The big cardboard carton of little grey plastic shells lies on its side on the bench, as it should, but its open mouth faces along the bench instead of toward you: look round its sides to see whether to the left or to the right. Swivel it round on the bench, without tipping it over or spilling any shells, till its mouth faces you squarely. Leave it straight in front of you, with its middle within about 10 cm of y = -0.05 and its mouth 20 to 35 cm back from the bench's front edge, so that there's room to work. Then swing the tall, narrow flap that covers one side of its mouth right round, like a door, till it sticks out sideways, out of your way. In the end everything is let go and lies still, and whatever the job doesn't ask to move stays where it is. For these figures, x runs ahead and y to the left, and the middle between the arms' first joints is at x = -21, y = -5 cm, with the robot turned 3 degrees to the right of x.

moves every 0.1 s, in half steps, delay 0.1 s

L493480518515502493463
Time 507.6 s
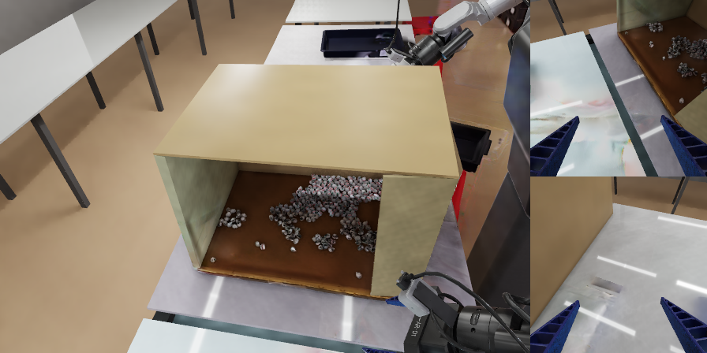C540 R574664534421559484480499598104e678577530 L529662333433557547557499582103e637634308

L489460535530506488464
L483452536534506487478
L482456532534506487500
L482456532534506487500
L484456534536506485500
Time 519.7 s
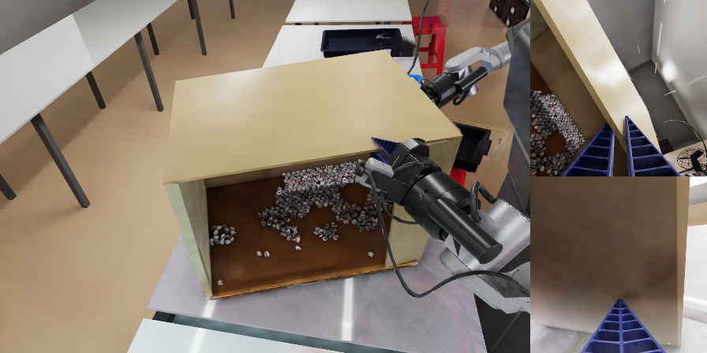C540 R571666489413527459467531589000e690610520 L537610402461500592546413519015e614641314

R477488519494502499500 L524498526
R477488517494502501500 L524498526
R482488512 L520498520
R482488512496502499500 L520498520
R478488515493502497500 L521498522
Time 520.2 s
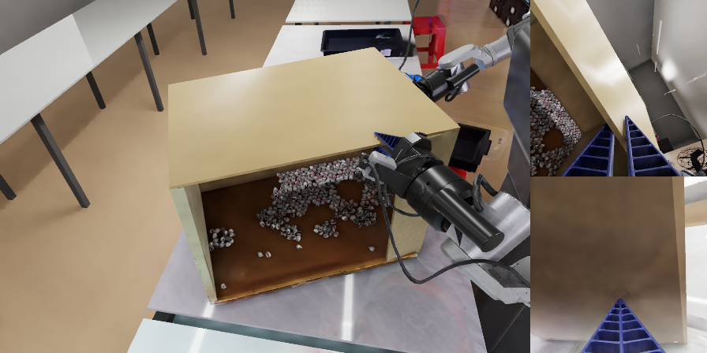C540 R567664494412526460470536588000e686610523 L539610406462500592546413519015e615641314

R475486515494502499500 L522498526
R475486515494502499500 L522498526
R476488513492502500500 L522498526
R478490513492502500500 L522498526
R478490513494502499500 L522498526
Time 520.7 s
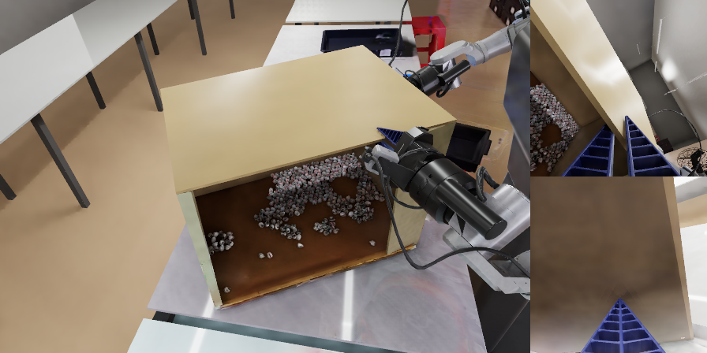C540 R561662499412525461473542587000e681609526 L541610410461500592546413519015e615641315

R482490510 L521498522
R481490508494500499500 L521496524
R477490509492502500500 L520496527
R476488511494502499500 L522498528
R478490511493502497500 L522498528
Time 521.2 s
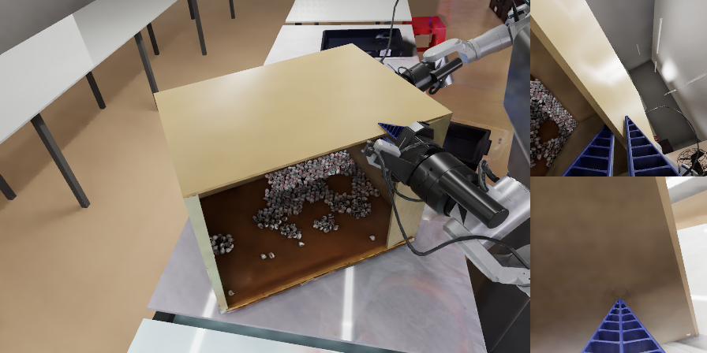C540 R555660503411524462476546585000e677610528 L543610415461499592546413519015e614642315

R478488511492500500500 L522498528
R475488509492500500500 L522496528
R475488509492502500500 L522496528
R481490506 L521496524
R480490504494500499500 L519496525
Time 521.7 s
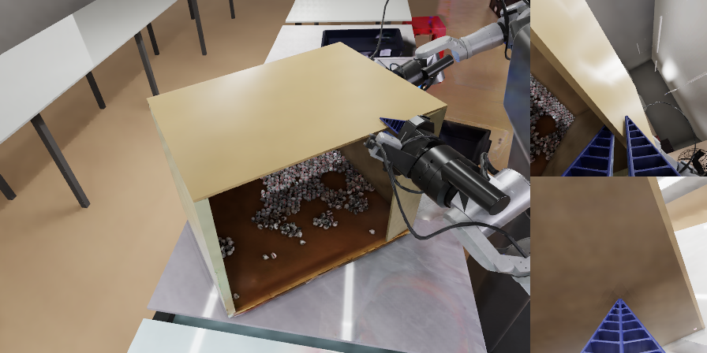C540 R550658507410523463479551583000e672609531 L545611419462500592546413519015e612643317

R476488505491500498500 L518496527
R475488505493500497500 L520498529
R476486503494500499500 L520498529
R476486503492502500500 L520496529
R500500500500500500500 L500500500500500500490
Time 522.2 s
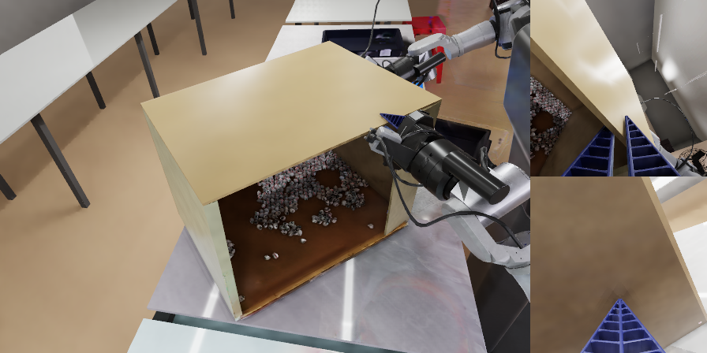C540 R544656510410523464482557580000e668609532 L545610423461500592546413519015e611643318

R500500500500500500500 L500500500
L494498489
L494500491
L495500493
L495498495
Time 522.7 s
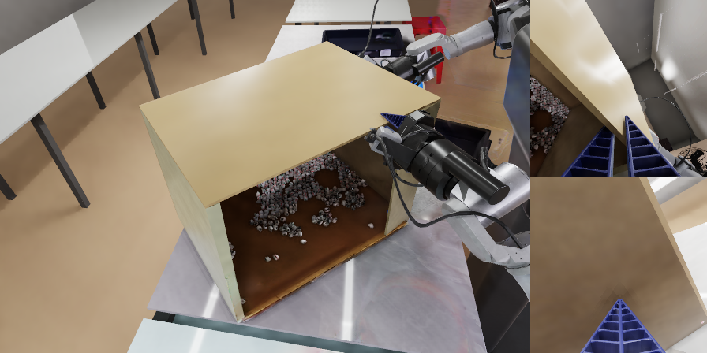C540 R544656509410522463482557580000e667609532 L546611423462500593546413518015e611643318

L495498497
L495498497
L495500497
L495500497
R493498507498500498500 L498498509
R485496515496502499500 L502498520
R481492518496502499500 L508500529
